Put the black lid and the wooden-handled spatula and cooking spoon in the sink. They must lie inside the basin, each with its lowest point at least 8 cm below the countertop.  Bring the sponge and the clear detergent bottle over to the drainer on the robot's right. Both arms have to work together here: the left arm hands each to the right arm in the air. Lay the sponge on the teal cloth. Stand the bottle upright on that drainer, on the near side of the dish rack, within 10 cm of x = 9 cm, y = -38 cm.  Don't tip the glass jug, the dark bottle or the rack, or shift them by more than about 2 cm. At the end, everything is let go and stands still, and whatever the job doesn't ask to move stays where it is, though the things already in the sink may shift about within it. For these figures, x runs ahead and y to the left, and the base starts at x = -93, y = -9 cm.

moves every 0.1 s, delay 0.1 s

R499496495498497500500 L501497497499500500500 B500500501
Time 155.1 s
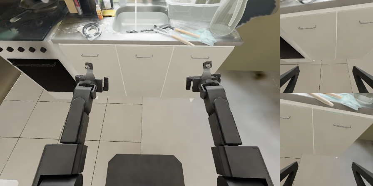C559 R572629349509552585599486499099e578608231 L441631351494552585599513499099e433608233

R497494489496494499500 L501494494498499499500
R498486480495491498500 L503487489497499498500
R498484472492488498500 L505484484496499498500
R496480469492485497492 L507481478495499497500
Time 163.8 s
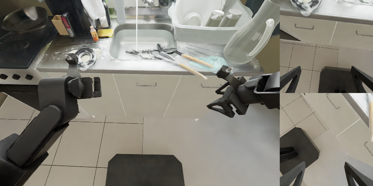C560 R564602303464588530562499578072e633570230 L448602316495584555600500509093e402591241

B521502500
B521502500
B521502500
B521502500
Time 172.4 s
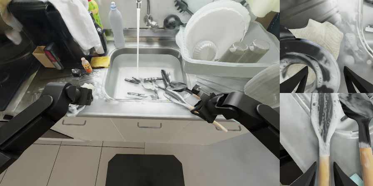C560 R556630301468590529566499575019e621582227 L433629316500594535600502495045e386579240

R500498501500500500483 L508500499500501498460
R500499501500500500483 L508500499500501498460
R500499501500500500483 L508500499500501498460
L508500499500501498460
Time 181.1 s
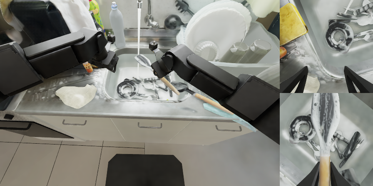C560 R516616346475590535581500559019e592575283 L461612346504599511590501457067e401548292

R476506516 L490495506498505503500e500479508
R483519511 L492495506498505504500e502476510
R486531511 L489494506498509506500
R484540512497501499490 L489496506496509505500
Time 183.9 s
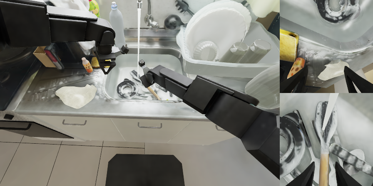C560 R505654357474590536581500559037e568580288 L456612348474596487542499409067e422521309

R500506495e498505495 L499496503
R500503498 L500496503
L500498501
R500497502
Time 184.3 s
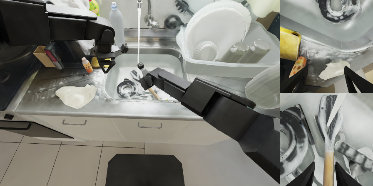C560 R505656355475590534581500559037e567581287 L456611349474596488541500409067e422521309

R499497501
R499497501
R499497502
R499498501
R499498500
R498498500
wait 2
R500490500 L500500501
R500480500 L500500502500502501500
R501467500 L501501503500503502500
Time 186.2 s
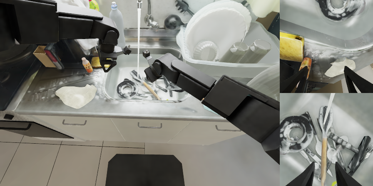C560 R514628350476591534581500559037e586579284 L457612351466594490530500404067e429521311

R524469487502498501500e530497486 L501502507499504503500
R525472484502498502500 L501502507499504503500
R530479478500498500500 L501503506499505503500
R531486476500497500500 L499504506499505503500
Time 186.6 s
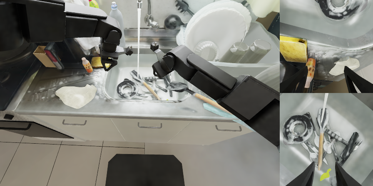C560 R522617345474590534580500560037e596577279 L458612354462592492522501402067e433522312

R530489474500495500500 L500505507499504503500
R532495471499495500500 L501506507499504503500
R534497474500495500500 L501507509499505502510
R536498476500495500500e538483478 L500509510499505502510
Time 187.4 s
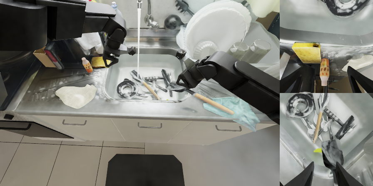C560 R545613328469590531570500572044e621567263 L459613363455589498506500400084e446525314

R538499484499496499507 L497511511500501501508e514518500
R534500487499497499506 L500511505499499498507
R528500489499497499500 L501509504499500500500
R523501490 L502508503
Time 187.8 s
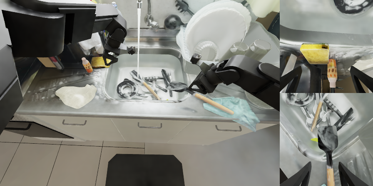C560 R557612323467590528565499576050e629560256 L458614368452588500502502400090e452529314

R521501492499499499500 L501509501
R514502493 L500509498
R513502495 L498509498499500499500
R512502495 L499509498e500510499
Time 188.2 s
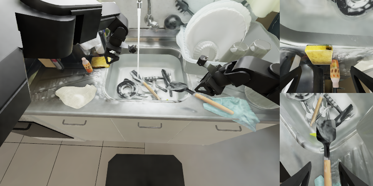C560 R560612322467590528563499577050e632557253 L459614370453588501502502400090e456530314

R515502494499500499500 L500509497
R515502494 L505511496498499498500
R514502494499500500500 L503509497
R514502494 L503508498
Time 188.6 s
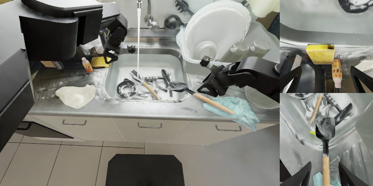C560 R563612320466590528562499579050e633555252 L459614371452588502500502400090e457531314

R513502495498500499500 L500509496
R510502497 L498509495
R508502498 L499509494
R508502499 L499509494
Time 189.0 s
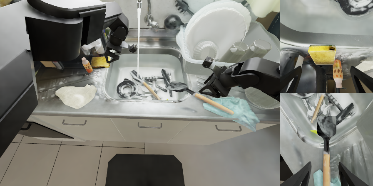C560 R564612320465590527561499579050e634554251 L459614371452588502500502400090e459531314

R508502499 L499510494
R507502499 L498507496
R504501499 L499503498
R501501498
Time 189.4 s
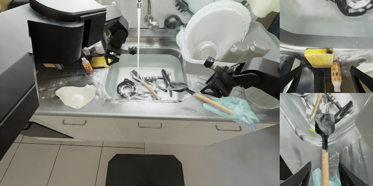C560 R566612320466590527562500579050e634554250 L459617370453588500501501400090e461534314

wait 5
R500509499 L495505504
R501517499 L491511507
R502526498 L488514507503499501500
R500519499 L492508504503498502500
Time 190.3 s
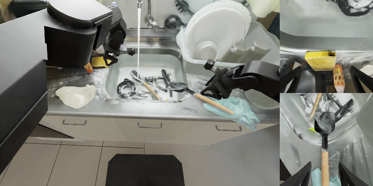C560 R568617319467590527562499578050e634554250 L458621372454589502499502400090e466536313

R496509499 L492501501e504503499
R493501501 L492499501
R492500502 L493499501
R492500502 L497499500
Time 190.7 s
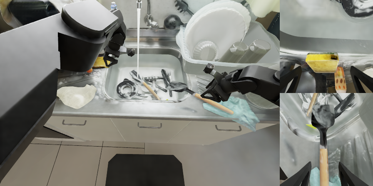C560 R568620317467591526563500578050e633556248 L455622371454589502500502400090e469539311

R492500501
R495500501 L502501499
R498499501 L502501500
L502500500
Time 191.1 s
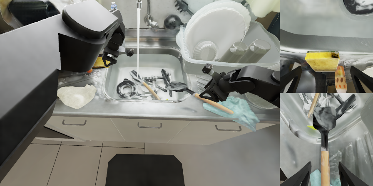C560 R566620318467590526562500578050e633557249 L454622371453588502500502400090e469539311

hold
hold
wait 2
R500506500 L498504501
R500513500500499500500 L495509500501501498500
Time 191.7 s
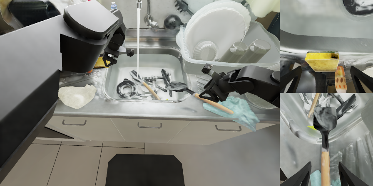C560 R566620318467590527562499579050e632557249 L455622371454589502500503400090e470540311

R501511500 L495507499
R502506498 L494503499
R502502498 L494501499
R502502498 L491499500
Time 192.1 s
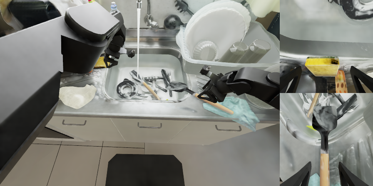C560 R566623318466590527561500579050e632558249 L456624371456590503498503400090e470541310

R501501498 L492500500
R502502498 L492499500e499501500
R502501498 L494499501
L492496502500501504500
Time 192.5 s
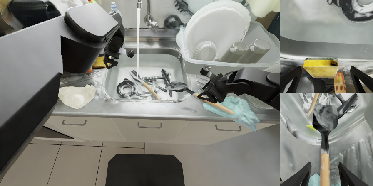C560 R566623318466590526561500579050e632558249 L453625371453588503498503400090e469541310

L502498501
L502498502
L503500501e500498500
L505501499e500498500
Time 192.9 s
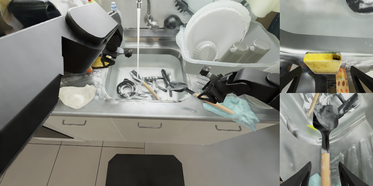C560 R566623318466590526561500579050e632558249 L452624372454589503500503400090e469541310

L504501499e499498500
L503501499
L505502499
L503501499
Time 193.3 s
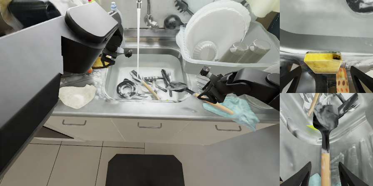C560 R566623318466590526561500579050e632558249 L453624371454589503499503400090e470541310

hold
L496499501
L496499501
L498499501
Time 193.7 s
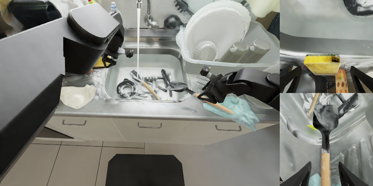C560 R566623318466590526561500579050e632558249 L454624371454589503499503400090e470541310

hold
hold
hold
hold
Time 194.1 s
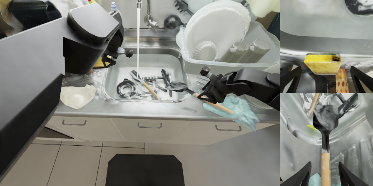C560 R566623318466590526561500579050e632558249 L453624371454589503499503400090e470541310

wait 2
R500506500 L497504502502501500500
R500510500 L495508503503502500500
R501513500 L493509500503503501500
R498509499 L492506497e466489506
R496508499 L493501497499502498500
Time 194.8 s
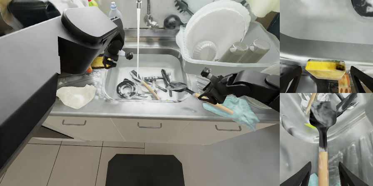C560 R568626318467591527562500578050e632558249 L451629371452588508495506400090e466541311

R494508500 L501498506503501497500
R494510500500499500500 L501500505503502498500
R493511499 L496500503502503499500
R493510498 L495502503502502499500e482500500
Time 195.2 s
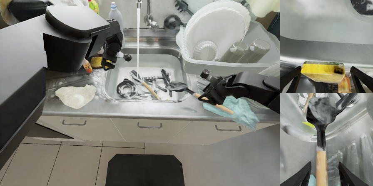C560 R568629318468591527562499578050e631559249 L452629372456589510494509401091e460540312

R493506499 L494500503e485501500
R493504500 L502505496500496494500
R492502500 L496501498
R492502500 L496502498
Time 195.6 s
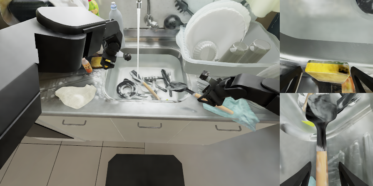C560 R568630318468591527562499578050e631560249 L451629374454588514492512401091e457539312

R492501500 L494501498
R492501500 L494501498
R494501500 L495502498
R498500500 L494501498
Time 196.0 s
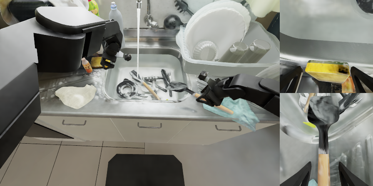C560 R566630318467590527562500579050e631560249 L451629374455588514493512401091e456539312

L495501498
L496502498
L496501498
L496501498
L496501498
L496502498
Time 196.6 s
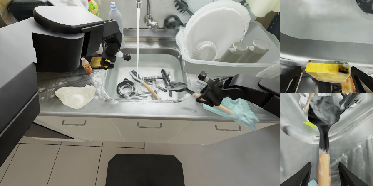C560 R566630318467590527562499579050e630561249 L451629374455588514493512401091e456539312

L497502498
L497501498
R500500501500500500460 L497501498499499500467
R500500501500500500460 L497502498499499500467e502502500
R501499501501500500463 L499501500500499500479
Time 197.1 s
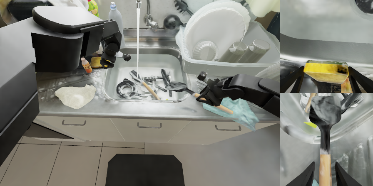C560 R566630317466590526561500579020e630561249 L450630373456589513493511401064e455539312

R501499501500500500482 L500500501500500500495
R501500501500500499482 L500500501500500500495
R502499501500501500482 L500500501500500501495
R501491500 L508492500502500501505
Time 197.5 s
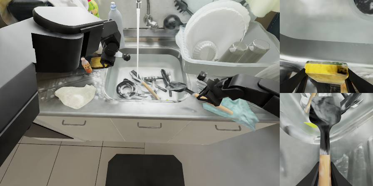C560 R566630317466590526561500579020e630561249 L450630373457589512494511401064e454539312

R501482500 L514485500503500501500
R500466501 L530474492503501496500
R500452501 L539461492506499495500
R500449506504499500490 L537461491505501494500
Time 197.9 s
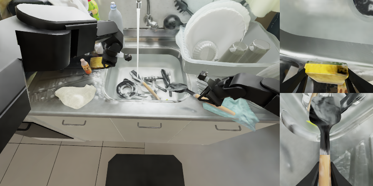C560 R566625316467592523562502578020e631559249 L454624370453587514500516401064e446536312

R498456506505498501490 L530468490504501495500
R497475502503498501490 L519481494502502496500e485492498
R500485501 L511488500501503497500
R501489502 L504490505
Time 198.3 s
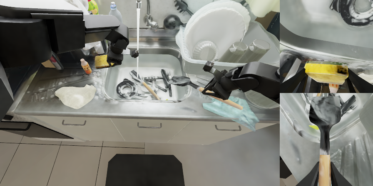C560 R566616317467591525562500579020e633555249 L462618366458589516501518402064e438532312

R501489502 L501492505
R501489502 L501492505
R501489502 L501492505
R500491502 L501494504
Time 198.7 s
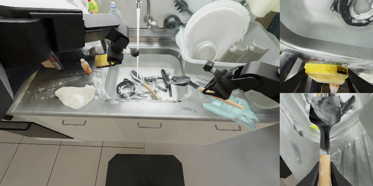C560 R566615317467591526561499579020e634555249 L462618366458589516501519402064e438532312

R500495501 L501494504
R499497500 L500494503
R500498500 L501495503
L500498501
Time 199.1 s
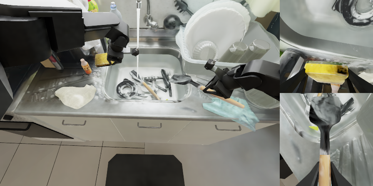C560 R566614317467591526561499579020e634554248 L462616367458589517501520402064e438531312

hold
hold
R490500503500502500490 L500499498500498500500
R480500505500503500490 L501498496500496499500
R464500507500503502490 L503497493500494498500
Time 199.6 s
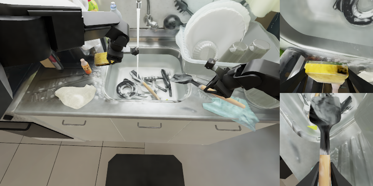C560 R566614318470591527565499576020e632556250 L462615367457589517503520402064e437531312

R452500507501503503490 L504497491500494498500
R453500507501503502490 L504498490500494497500
R455501507500503501490 L505499489499493497500e498492500
R456501511500503501490 L504499489499493497500e500489501
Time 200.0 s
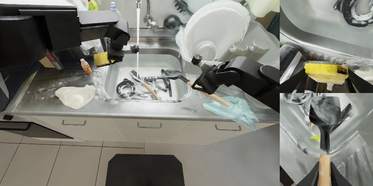C560 R552614323471591530571499570020e625564257 L463614364460591512515520403064e435530311

R454501512501503502490 L501494492500494501500
R470503508 L503497493499496499500
R473504510499503500490 L503499493500496498500
R474506517499506499490 L501499493500492498500e501490501
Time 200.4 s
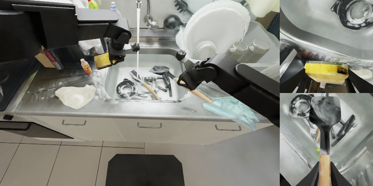C560 R541613326472591532574499567020e615571265 L463612362458590511521522405064e434527312

R461503523500506501490 L502499491499492498500e503488502
R471504513 L500495497500497502500
R479506517499503499490 L505498495499496499500
R482507526499506498490 L507499494499493498500
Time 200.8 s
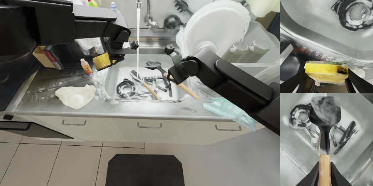C560 R530613335474590534579500561020e604575273 L463611360459591506533521408064e434524312

R473505533500507499490 L507499493500493497500e505491502
R477504520500503500490e477497521 L505500494500496498500e506490502
R484509519499503500490e480495518 L500496497500497502500
R487514526499505499490 L504499496499493499500
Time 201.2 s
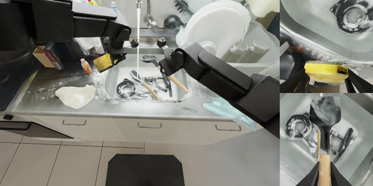C560 R524613345476590537583500556020e596574280 L463610359461592503541521411064e434522312

R483516534499507499490 L506500494499492498500
R482511520499504500490 L505501495499495498500
R489521513501503500490 L506501494499495498500e504495501
R493533512502503500490 L504501494499493498500e504494501
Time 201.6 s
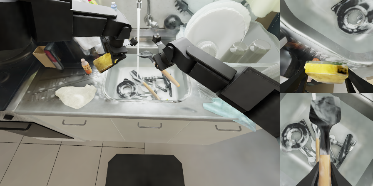C560 R519615354476588540586500551020e590574284 L465609358464593499550519415064e434522312

R492544511500503499490 L503497497500493499500
R491549503500501500490 L505497497500492498500
R494553495499500500490 L506498496500493498500
R500555491499501499490 L505499495499492498500
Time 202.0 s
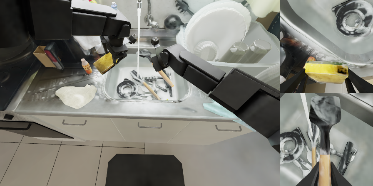C560 R519626360474585545587500549020e587576286 L465608359464593497559520421064e435520313

R499540492 L504499496499495498500
R495538491499499499490 L503499497499494498500e504494501
R493540494501498501490 L503500496499492498500e504494501
R495547491499500500490 L501497500501493500500
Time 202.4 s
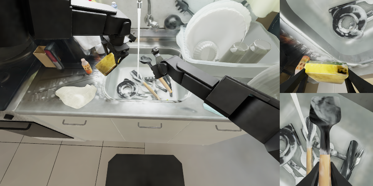C560 R519637362473583549587500549020e584580283 L466607358468594493567517428064e435519313

R499549488497500498490 L504498498500491498500
R497544489498499498490 L506498496500489497500
R496532492e484510495 L506499496500488497500
R496525490497500498490 L506499495499487496500
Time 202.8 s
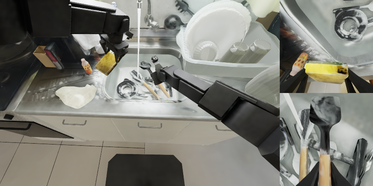C560 R520651361474584548587499549020e580582283 L467605358472595490579517441064e435518313

R494517490 L504499496499487496500e502496500
R495511493 L503500496499487497500e502496501
R494509493499499500520 L501497500501488499500
R493508493499499500520 L505497499500488497500
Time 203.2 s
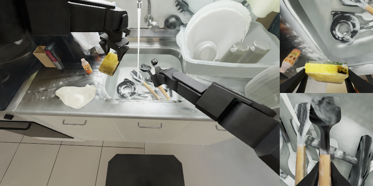C560 R520652360474584548587499549021e579583282 L468605357477596485588514455064e435518313

R494508493498499500517 L505498498500488497500
R494508493 L505499498500487497500
R495498493 L505500496499487496500e502497501
R498487493 L506501496499487496500e503496501
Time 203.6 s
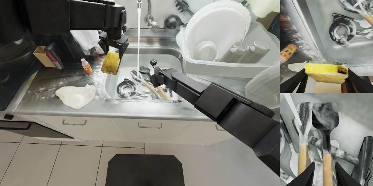C560 R519653359474585546587500549038e579584282 L470603356486597482596508472064e435517313

R497471492503500501508 L502498499500489499500
R497460493506500501508 L505497499500491498500
R499463491505500501505 L506499499500492498500
R494467485507500502523 L507499498500492498500
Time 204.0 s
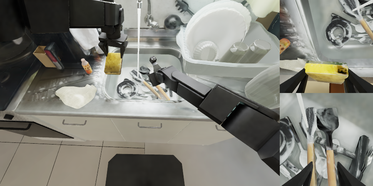C560 R517642356475583550588498547045e582585279 L470603357489598481599508486064e435517313

R491467479510500503522 L508500497500491497500
R489470473510500503513 L509501495499492497500
R488471472511501503522 L509502494498492497500e502501501
R485470472512500503522e503514478 L508503494498492497500
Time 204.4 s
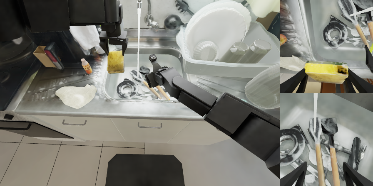C560 R514630350477574563590493542074e586588273 L472601356495598481600505499064e434517312

R483473469511499503513e501515478 L508503496499492499500
R482476470510501504512 L512503494499492498500
R478473473510501503511 L514503494499492497500
R473473472509499503507 L516505491499493497500
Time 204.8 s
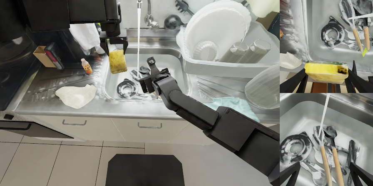C560 R511621341479563575592487537097e584593266 L473600357499598483599503512063e434517312

R467473471509498504500 L519507489498493497500e500518500
R469475472509499504500 L523508487497493497500e502521500
R471478474507499503500 L524509488498493496500
R479486481504498503500 L519508490498497497500
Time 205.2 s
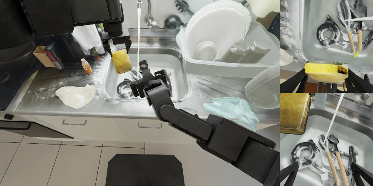C560 R501612333479552583593484534097e579597264 L477600356503599484597501524063e433521312

R482488495502498502500 L520506488498499497500
R486490505502500501500 L518508486498497498500
R484487509503500501500 L520509483497498498500
R486489510 L518510484497499498500
